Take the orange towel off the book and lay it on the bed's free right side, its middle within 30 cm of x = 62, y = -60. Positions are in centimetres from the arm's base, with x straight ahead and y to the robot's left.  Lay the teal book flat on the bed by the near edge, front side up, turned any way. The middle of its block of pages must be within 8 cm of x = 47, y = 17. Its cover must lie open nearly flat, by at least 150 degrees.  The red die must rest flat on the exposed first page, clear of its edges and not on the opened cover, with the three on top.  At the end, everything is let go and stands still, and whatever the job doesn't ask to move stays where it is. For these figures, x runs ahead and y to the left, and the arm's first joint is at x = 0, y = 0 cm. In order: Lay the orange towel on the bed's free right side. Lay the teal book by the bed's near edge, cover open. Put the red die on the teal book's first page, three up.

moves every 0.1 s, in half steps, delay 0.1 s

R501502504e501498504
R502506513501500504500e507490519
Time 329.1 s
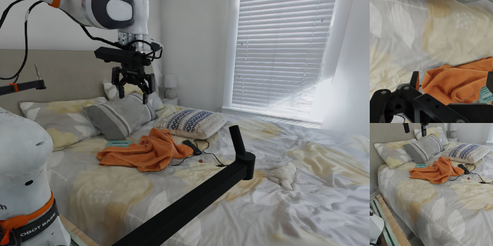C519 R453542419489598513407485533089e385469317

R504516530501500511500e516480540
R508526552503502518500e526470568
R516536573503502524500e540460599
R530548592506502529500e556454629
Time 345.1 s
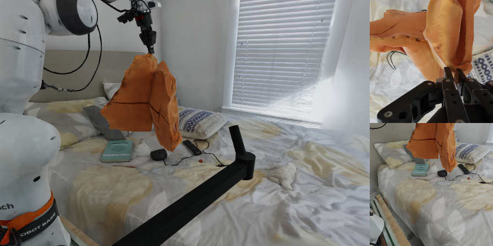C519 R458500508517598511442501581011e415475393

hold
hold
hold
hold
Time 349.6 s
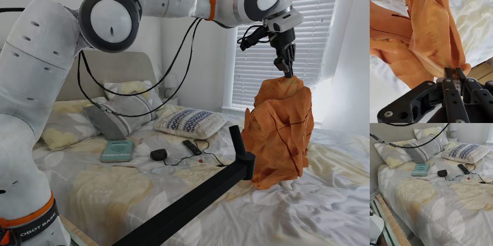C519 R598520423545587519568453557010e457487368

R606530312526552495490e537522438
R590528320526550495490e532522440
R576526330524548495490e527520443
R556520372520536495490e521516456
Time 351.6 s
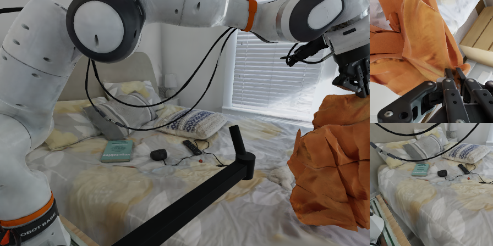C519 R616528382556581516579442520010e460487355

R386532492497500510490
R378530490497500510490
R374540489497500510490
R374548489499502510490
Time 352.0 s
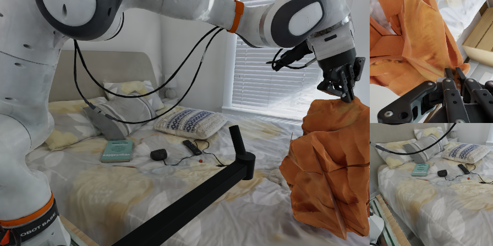C519 R605530382556582515579442521010e451479354

R375560487499502512490
R377568487499502512490
R381578488498500514490
R382588489498500514490
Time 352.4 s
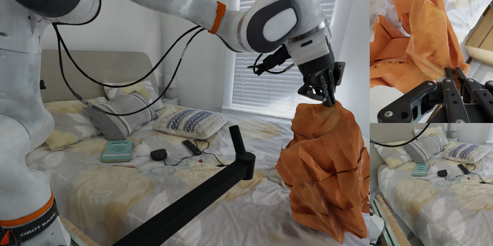C519 R593534382556582515579443521010e441472353

R387596488497500516490
R389602487497500516490
R392608485497500516490
R396608486497500516490
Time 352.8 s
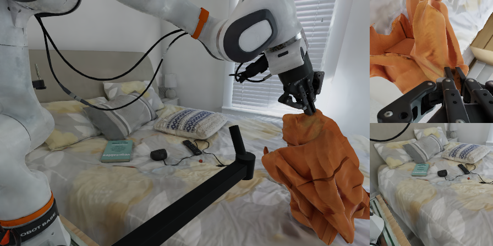C519 R581542382553583514581445521011e432467353

R400602486498500514490
R408586488497500510490
R410580488497500510490
R410590488497500512490
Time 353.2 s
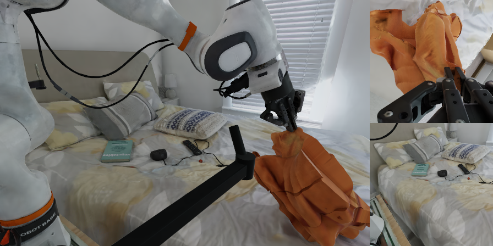C519 R571551381552585514582447522011e427465352

R412602489498500514490
R413614490498500514490
R416624488497500516490
R418632487497500516490
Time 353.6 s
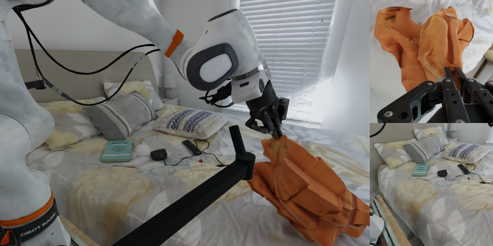C519 R561560381550586513583448522011e422464352

R426620489498500514490
R433606493499500510490
R441594495498500508490
R444586498498500506490
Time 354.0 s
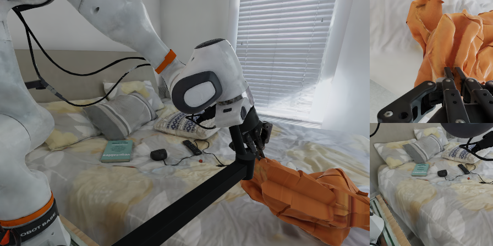C519 R551576379546588512585452522011e423464352

R448584500498498506490
R452586501498498506490
R456588500498498506490
R462590502498498508490
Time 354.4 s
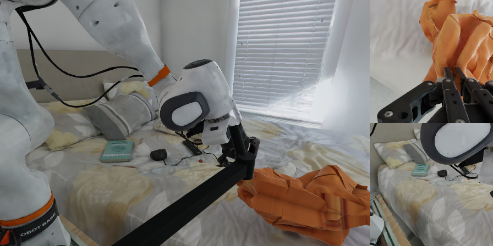C519 R543587379544589512586454522011e425465353

R466592501498498508490
R470594502498498506490
R473594500496498505490
R473596499496498505490
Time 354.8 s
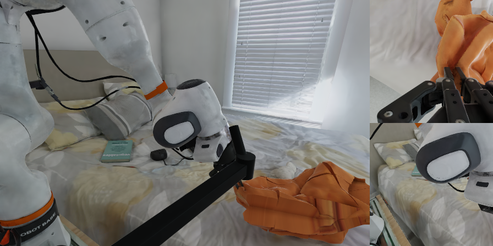C519 R538599379542590512587456521011e431467353

R482570499496496505490
R484564499496496505490
R486558498497496503490
R484558497497498503490
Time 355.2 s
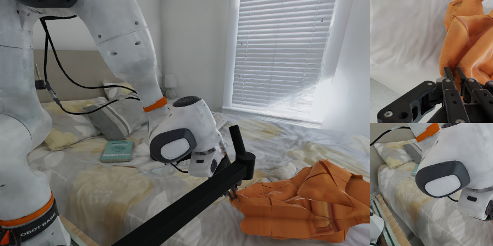C519 R536608379542590512588457521011e438470355

R485548500496496505490
R485546502496496505490
R484542504496494505490
R484540504496494505490
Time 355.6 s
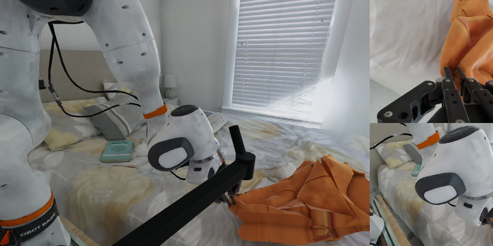C519 R535613378542590511588457520011e441472356

R482540503496494505490
R483538501496496507490
R483538501496496507490
R484536499496496507490
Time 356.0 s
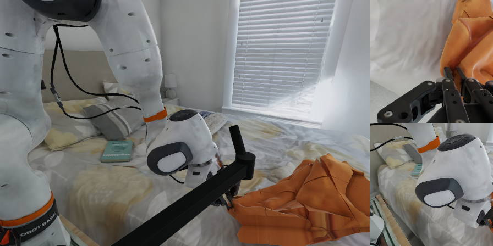C519 R533617379541590511588457521011e444474356

R485534500496496505490
R488528499496496505490
R490524497496496505490
R490520497496496505490
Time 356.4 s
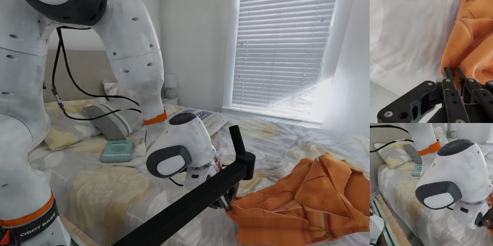C519 R533619379541591511588458521011e445474357

R490516497496496505490
R492516498496496505490
R492516498496496505490
R492516498496496505490
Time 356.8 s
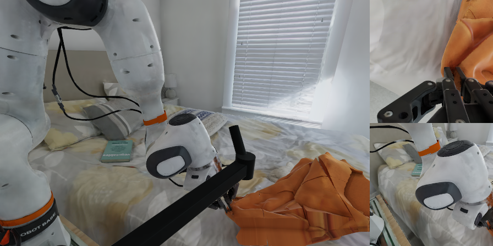C519 R532619379541591511588458522011e445475357

R494512498
R496508499
R498504501
hold
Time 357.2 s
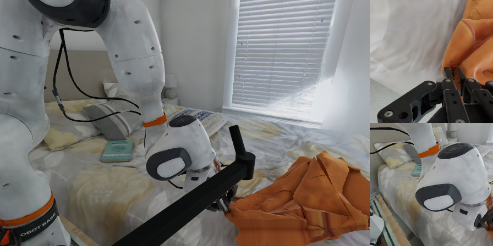C519 R531621378539591511588460524010e446475357

hold
R502498501
R504496501
R508492502
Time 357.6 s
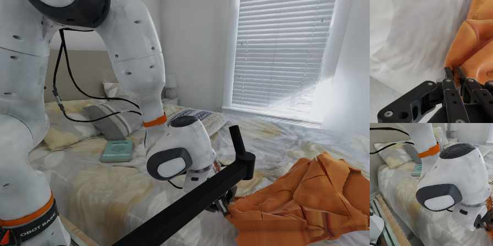C519 R531622378537592510589461523010e446475358

R508492502
R508492502
R506494502
R504494501
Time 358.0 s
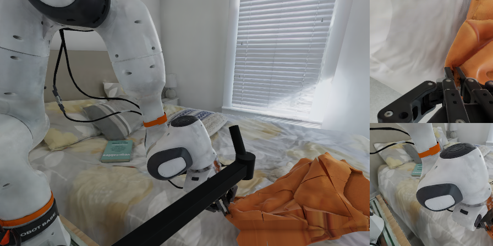C519 R531621378538592510589461523010e446475358

R504496501
R502496501
R502496501
hold
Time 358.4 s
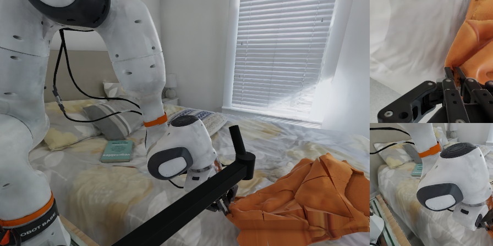C519 R531621379538592510589461523010e446475358

hold
hold
hold
hold
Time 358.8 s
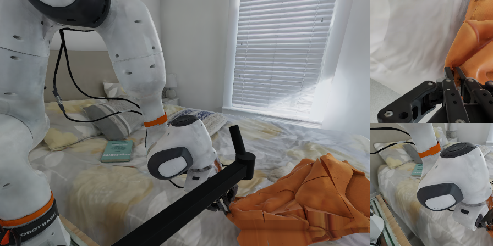C519 R532621379538592510589460523010e446475358

hold
hold
hold
hold
R498500499500500500523
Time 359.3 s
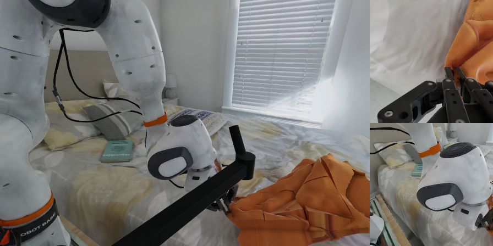C519 R532621379539592511589460523010e446475358

R498500499500500500523
R498500499500500500522
R496500499500500500512
R496502499
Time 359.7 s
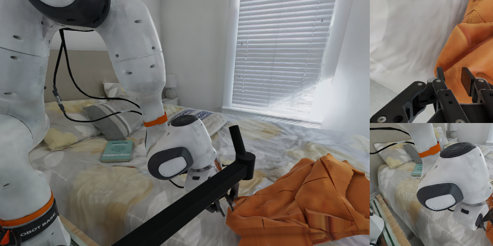C519 R532621379539592511588460523033e446475358

R496502499
R496502499
R496502499
R496502499
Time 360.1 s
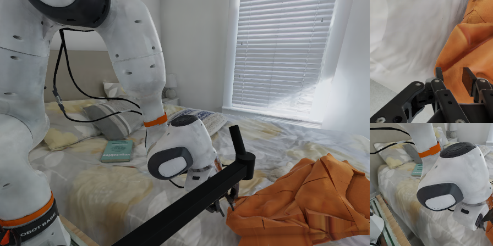C519 R532621379539592511588460523033e446475358

R496502499
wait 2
R489460503
R481422507
R470384510
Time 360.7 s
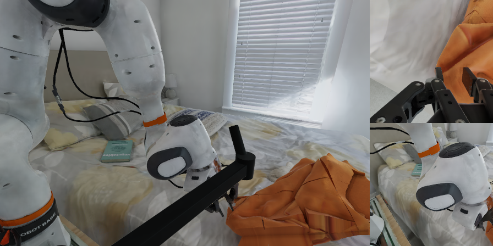C519 R532619379540591511588459524033e442473357

R459362511
R452352509
R445352509
R454394501
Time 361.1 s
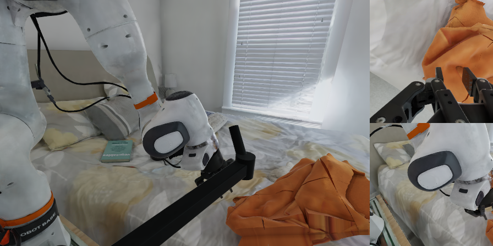C519 R529599382540591511588458525033e427466355

R464438494
R475476493
R483498493
R491504495
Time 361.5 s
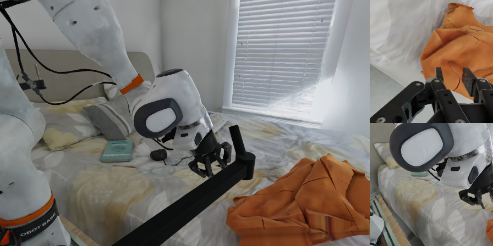C519 R525591382540591511588458524033e415462351

R495502496
hold
hold
R502494501
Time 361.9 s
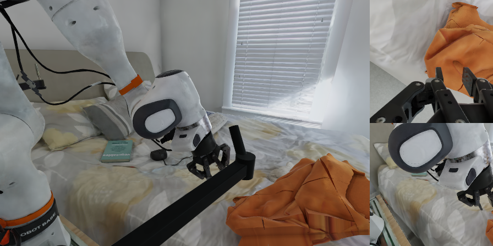C519 R524592381539592511588460523033e415462351

R504494501
R506494502
R506496502
R504500501
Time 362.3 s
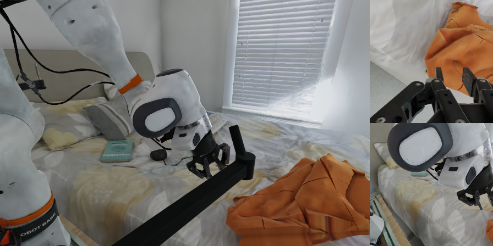C519 R524591381539592511589460523033e414462351

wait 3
R501504511499496502500e507502504
R500510544495484503500e518504511
R496518593488464507500e533508524
R490530651479440508500e550514544
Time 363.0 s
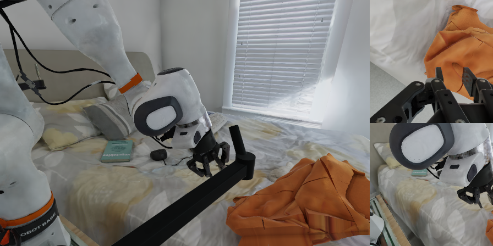C519 R523591386537592511588461529033e415462353

R477546703470416510500e570522566
R456562747463396512500e582532590
R427576781455380512500e585542616
R449564706466410509500e570538595
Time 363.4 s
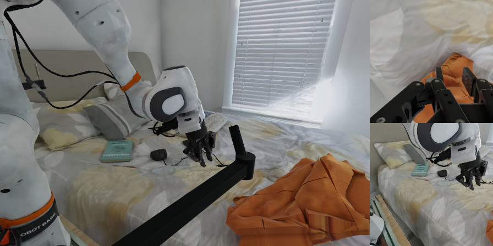C519 R514596420527596510565475571033e420465361

R425570716461402505500e561548613
R392580731454384501500e547560634
R412564681464408502500e533550608
R364574712460398501500e518564632
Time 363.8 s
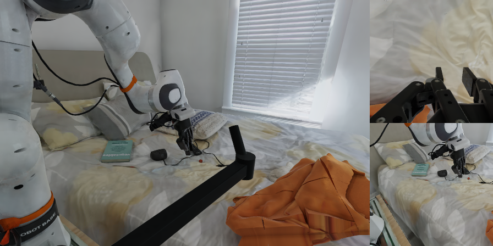C519 R497603452522597502522493597033e425470376

R320584725451380496500e495578648
R361570672462404495500e495566619
R313578687459396492500e471582635
R278584686453384489500e444596642
